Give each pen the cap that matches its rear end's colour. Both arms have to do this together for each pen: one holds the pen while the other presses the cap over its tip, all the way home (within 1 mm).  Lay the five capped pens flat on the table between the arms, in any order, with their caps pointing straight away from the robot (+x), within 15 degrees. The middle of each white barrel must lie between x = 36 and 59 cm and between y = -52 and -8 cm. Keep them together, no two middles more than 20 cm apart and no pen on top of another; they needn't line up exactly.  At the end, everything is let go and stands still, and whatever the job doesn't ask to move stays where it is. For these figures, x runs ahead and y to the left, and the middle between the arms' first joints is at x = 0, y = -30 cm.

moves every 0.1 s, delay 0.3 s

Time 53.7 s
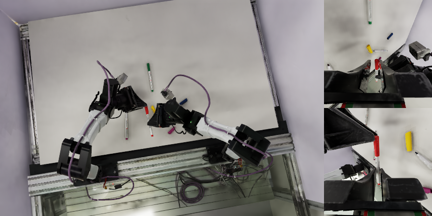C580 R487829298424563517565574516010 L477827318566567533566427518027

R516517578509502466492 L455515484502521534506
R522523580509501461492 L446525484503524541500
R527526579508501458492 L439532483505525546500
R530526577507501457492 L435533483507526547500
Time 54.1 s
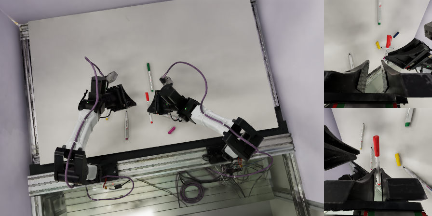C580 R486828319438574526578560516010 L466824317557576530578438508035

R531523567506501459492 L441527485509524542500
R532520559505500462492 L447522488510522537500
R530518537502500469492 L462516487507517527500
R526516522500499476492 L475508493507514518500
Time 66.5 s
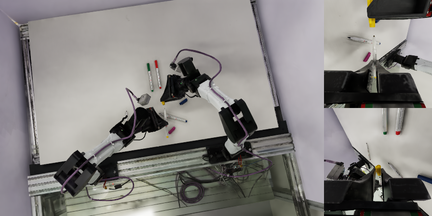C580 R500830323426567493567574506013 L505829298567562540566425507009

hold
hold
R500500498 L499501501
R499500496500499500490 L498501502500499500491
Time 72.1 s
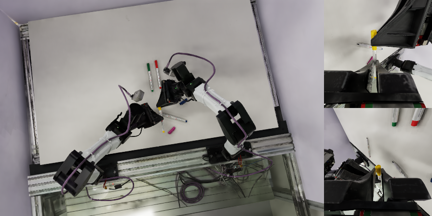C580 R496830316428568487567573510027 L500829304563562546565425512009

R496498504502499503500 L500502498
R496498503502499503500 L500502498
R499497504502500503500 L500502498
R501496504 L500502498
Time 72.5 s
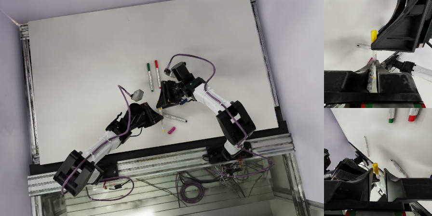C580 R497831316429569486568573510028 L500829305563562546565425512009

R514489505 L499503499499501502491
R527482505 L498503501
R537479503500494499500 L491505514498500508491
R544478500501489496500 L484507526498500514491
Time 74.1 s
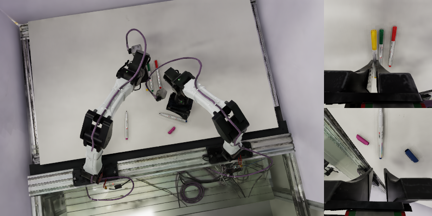C580 R525833301495594466507534594028 L478837354506590543597485518009

R473506485522453508500 L487523490491500509491
R477503492518462508500 L489519492493500508491
R486500501513477506500 L490509495496500506491
R493497505509487504500 L491502497498500505491
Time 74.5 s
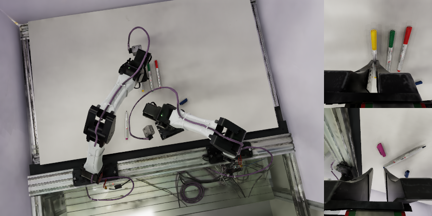C580 R515836289505599488446512583028 L474844351498593536598495518009

R498496507506495502500 L492500498498500504523
R502496505504498500500 L492499498498500504523
R504496503 L493489499500500503520
R505495502 L494479501503500502500
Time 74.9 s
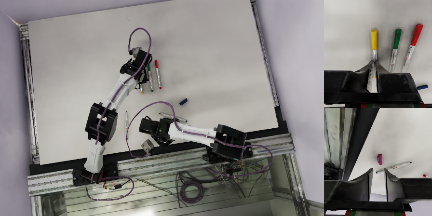C580 R510837288500600497430502572028 L474846351497594534598497518010

R505495501 L496466504506500501500
R505496500 L498453506509500499500
R505497500 L498453506509500499500
R504499499 L498457505508500499500
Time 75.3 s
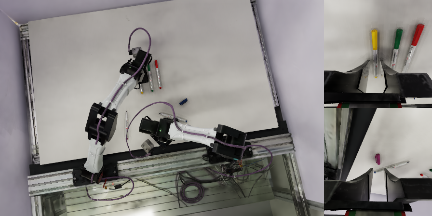C580 R510837289500600499430501571028 L473846351496594534598497518031

R504500499 L497469503505500500500
R504501499 L497480501
R503501499 L496485499
R502501499 L496485500
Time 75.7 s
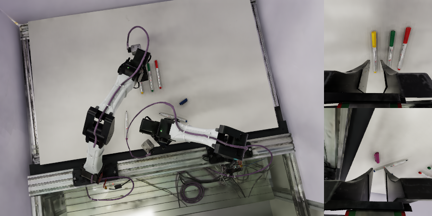C580 R510836289499600500429499571028 L474837353498592540598494518031

L497485500
L497485500
L497486501
L498487501
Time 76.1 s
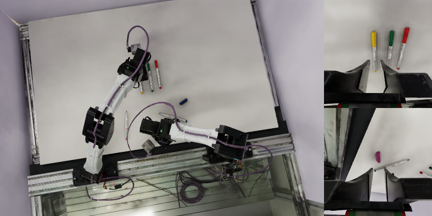C580 R511836289501600500429500571028 L474837352498592539598494518031

L499490501
L499494501
hold
L500503499
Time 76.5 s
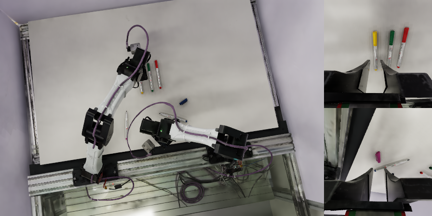C580 R511836289501600500429500571028 L473834352497591540598495518031

L500504500
L500504500
L500503500
L500503500
L500503500
L500503500
L500503499
L500503499
R499507498500499500500 L500503499
R498513496500498501500 L500503499
R497521495 L500503499
R493527495500497501500 L500503499
R491525497 L500503499
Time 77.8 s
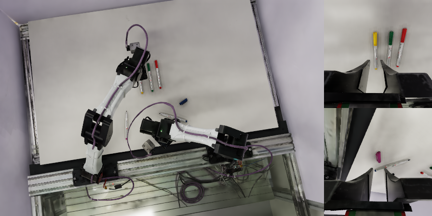C580 R512837288501600500429501571028 L473833353497591542598495518031

R490523499 L500503499
R491519501 L499503496
R492517502501500503500 L499503492
R494516501 L495504475499502500505
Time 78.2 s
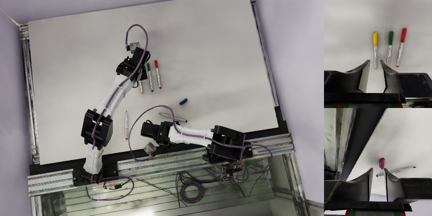C580 R512843287503600499428503569028 L473833353497591542598495518031

R495515501 L493500461499503500505
R494510501 L489493442500505500500
R494510501 L490486435503505499500
R494510501500500502472 L492486428503507498500
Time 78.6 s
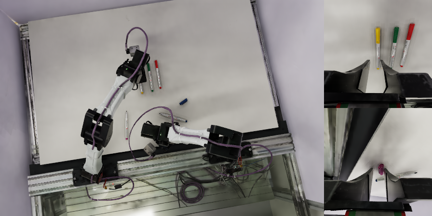C580 R512847287502600500428501569028 L469838345495593536598499518035

R494510501500500501472 L493491425502507499500
R496509499499500500483 L492496425501507499500
R498507498498500500488 L490501424500506500500
R498500498498500500488 L490502431499505500500
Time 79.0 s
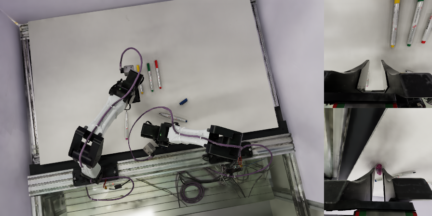C580 R511847287500600502428499569014 L464835321496594535599500513035

R498494498498500500488 L491502440499503500500
R498489498 L494501459
R497484499 L494503470
R497474499 L495504482497498502500
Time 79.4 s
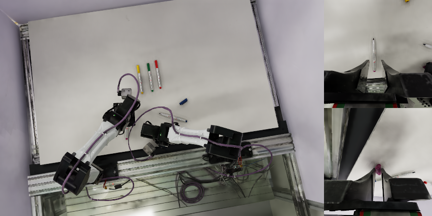C580 R511847287500600502428499569014 L460835298499594535600499504035

R494464499 L496505488497498503500
R502462501499500503490 L496504491498498502500
R512464503499500503490 L497503493498498502500
R530474505 L497503493498499502500
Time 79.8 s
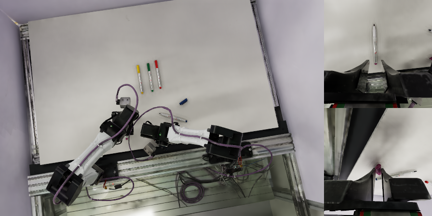C580 R512844287503600501428502569014 L460835292500594535600499503035

R543484507 L498503494
R542492507 L498503494
R529494505 L498502495
R510495503498497501490 L498502497
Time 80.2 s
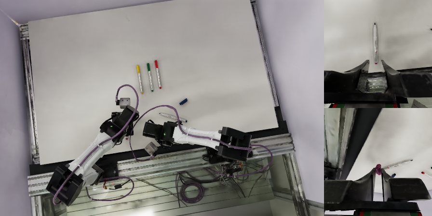C580 R517837288499600502428498570014 L459835292499594534600499504035

R503497502499497501490
R501497502
R500496502
R500496502
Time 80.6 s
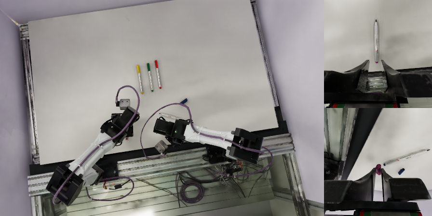C580 R525836289502600501428501570014 L459836290498594533600501505035

R500496502
R499496501
R500497500
hold
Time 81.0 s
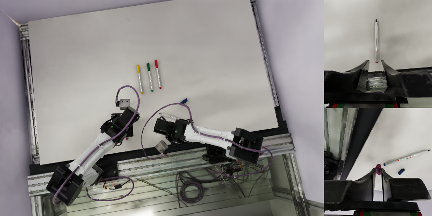C580 R525836289501600501428500569014 L459836290498594533600501505035

hold
hold
hold
hold
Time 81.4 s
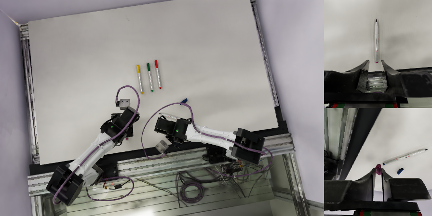C580 R524835289500600501427499568014 L459836290498594533600501505035

hold
hold
hold
L501504505500500500492
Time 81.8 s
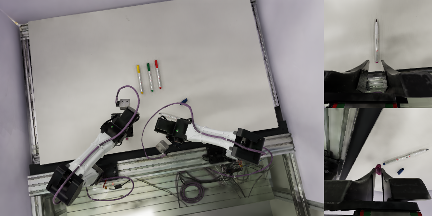C580 R525835289500600500427500568014 L459836290498594533600501505035

L501508511500500500492
L502516519500499500493
L503522527
L503523525
L504520520503501498500
L506514514504502497500
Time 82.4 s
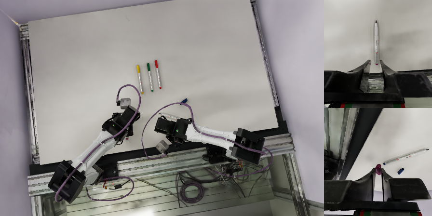C580 R525835289500600500427500568014 L459840292496595531600503505027

L505512509503502497500
R499500501 L504512507502501497500
R499500501499501500490 L504513506502501498500
R497499506497510498490 L503511505
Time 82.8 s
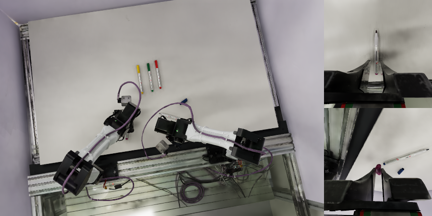C580 R525835289500600500427500568014 L459845296496595532600503505027

R495499510495518496490 L503511505
R489498519490534493490 L502511505
R486499524485546491490 L502511504
R486499527480557491490 L502511504500500498473
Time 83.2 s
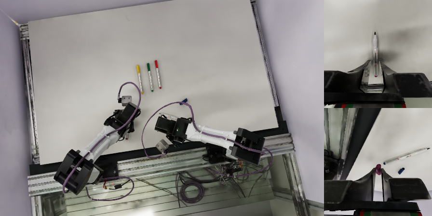C580 R525834291501600499431502573014 L459846296496594533600502505027

R488498526476562492490 L502511504500500498473
R488496522473565496490 L499510502500500500484
R486495519471566499490 L498509500499500501491
R483495517471566504490 L498502500499500501491
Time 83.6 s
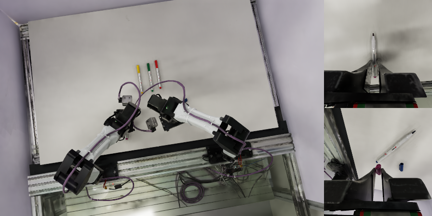C580 R520834301503599486468514594014 L460846297498594534600500504013

R479494518471566508490 L498495500499500501491
R474494520473566513490 L498490500
R468493526476566517490 L498485500
R465495530481566522490 L498474500
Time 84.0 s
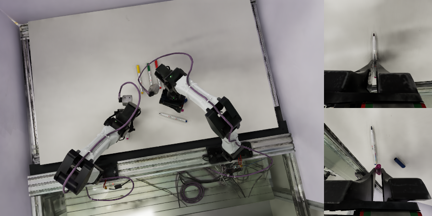C580 R518833313482592465537539584014 L460846297499594534600500504009

R465495532484565524490 L499464501
R463488529491556524490 L509460504501500495491
R459481532498546524490 L517461504502500491491
R459481523502529520490 L537471499501500480491
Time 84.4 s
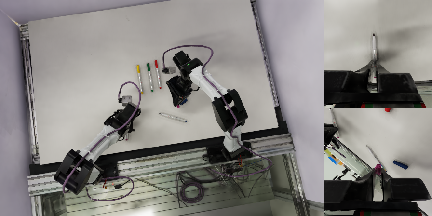C580 R515836319450581470574559534014 L459844296497595531600502504009

R463484512503515515490 L556477495500500471491
R469488504503505511490 L578479493501500460491
R474490497503499508490 L593479494502500452491
R481492496502498506490 L597478495502500449491
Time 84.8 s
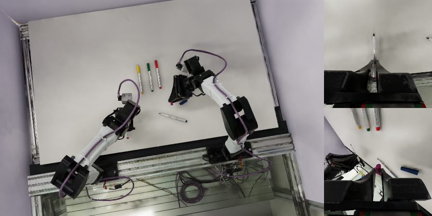C580 R508834324432573491573568505014 L463838297503594533600495505009

R487493497502498505490 L600474498502499447491
R490494498502499505490 L588470506503498452491
R491494498503498505490 L575471510503497457491
R491494498503498505490 L549472516503496468491
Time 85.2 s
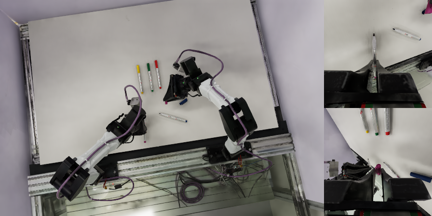C580 R503832324429570493570571503014 L487837292540585534590456505009

R491494498503498504490 L531472519504496477491
R492495498503498504490 L519473517504497484491
R494496499502498503490 L512477515503498488491
R498498500 L509482510502500491491
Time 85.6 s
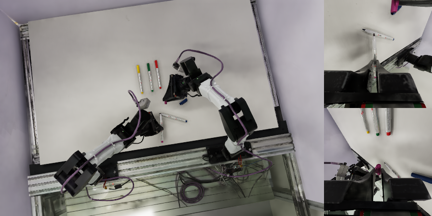C580 R502832324428569493569572503014 L502836294560571537574433508009

L508484507502500492491
L509486505502501493491
L509486504501502494491
L508487503501502494491
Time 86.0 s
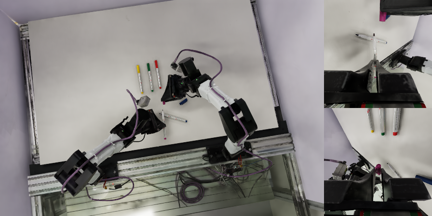C580 R501831323426567493567574506014 L503834297562567540571430508009

L508487503501502494491
L508488504501501495491
L506489504502501496491
L505491504502500497491
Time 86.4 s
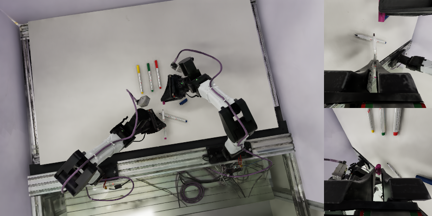C580 R501831323426567493567574506014 L503833296564566539569428508009

L504492504
L503493504
L502495503
L501496502
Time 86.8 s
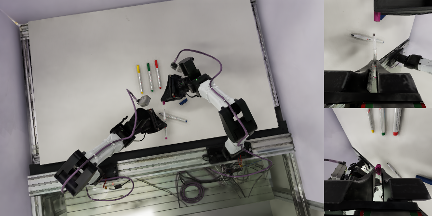C580 R501831323426567493567574506014 L504832297566565539568427507009

L500498501
hold
hold
R499501499 L499499501
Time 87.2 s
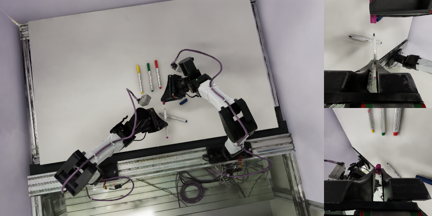C580 R501831323426567493567574506014 L505831297566563540567426507009

R499501498 L498498503
R497501496500499499490 L496498505500498500491
R496501494 L495498507
R494501492500498499490 L494499506500498500491
R493501491500497499490 L494499506500498500491
R494501492 L495500504
R495501494 L496500503500498500491
R497501495 L496500503
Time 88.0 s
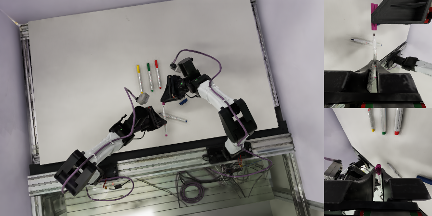C580 R500831322426567492567574507014 L504830300566563541566425509009

R497501496 L496500503
R498501497 L497500503
R498501497 L497500503
R499501498 L497500502
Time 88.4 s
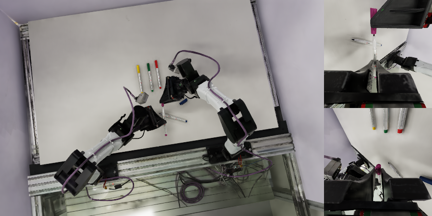C580 R499831321426567491566574508014 L503830300566563541566425510009

R499501498 L498500502
hold
hold
hold
hold
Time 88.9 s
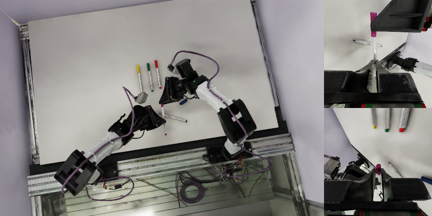C580 R498831320426567490566574508013 L503830301565563542566425510009

hold
hold
R501502500
R501502500
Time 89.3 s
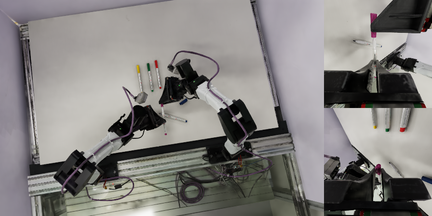C580 R498830320426567491566574508013 L503830301565563542566425510009

hold
hold
hold
R500501499500499500490 L499500501
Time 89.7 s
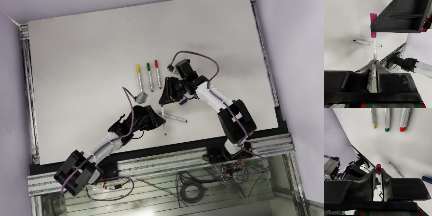C580 R498831320426567491567574508013 L503830301565563542566425510009

R499500498 L498500502
R496501494500497500490 L495500506500498500491
R494501490499496500490 L492500510500497500491
R494501489499496500490 L491500511501496500491
R495501490499496500490 L492499511501496500491
R500503475491494498490 L492492525507492500491
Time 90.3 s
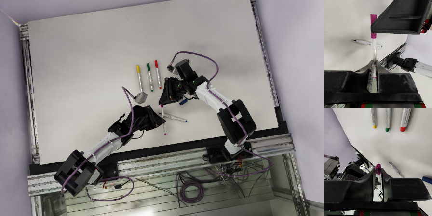C580 R498831320427567490567574509014 L502830301565563543566425511009

R503506458484492496490 L489485542513486500491
R508508438475488495490 L486476562520479500491
R513512425467487494490 L486468577525474499491
R514511424466487494490 L487466578526474499491
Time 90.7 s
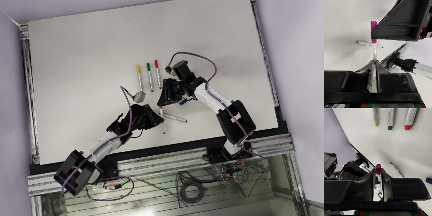C580 R496831318427567488567574510014 L500830303564563544565425511009

R515510424466487494490 L486465579526474498491
R514507425466487494490 L486461579527473498491
R513505426466487495490 L485459579527473498491
R510501446475490496490 L489467559520480498491
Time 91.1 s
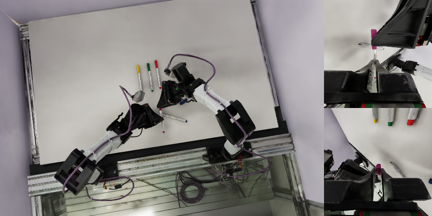C580 R496832316428568488567573510014 L500832303563564544566426512009

R506498467484493497490 L492476539513487498491
R502495486493496499490 L496484519506493499491
R498492505501499502490 L499493500500500499491
R498493504 L499493501
R499495503 L499494502
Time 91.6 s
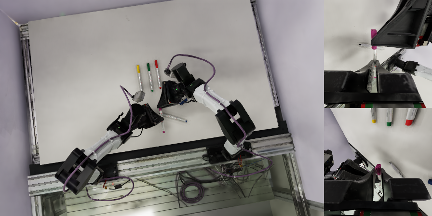C580 R496833316428568488567573510014 L500832303563564544566426512009

R499496502 L499495502
R499496502 L499496503
R499496502 L499496503
R499497502 L499496503
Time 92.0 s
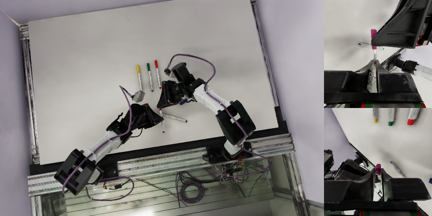C580 R496832316427568488567574510014 L500831303563563544566426512009

R500497502 L499497502
L500498501
hold
R500502499
R500502498
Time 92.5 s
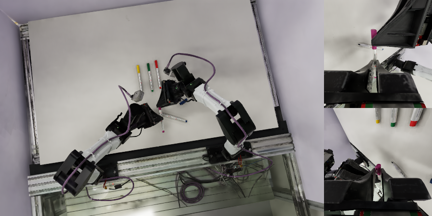C580 R496830317427567488566574511014 L500830304563563545565425512009

R500502499
R500502499
R500502499
R500502499
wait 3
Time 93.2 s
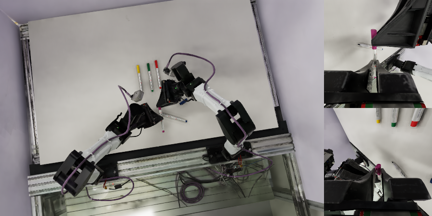C580 R496830317427567487566574511014 L500830304563563545565425512009

hold
R501501499500500500516
R501501499500500500516
R501501499500500499514
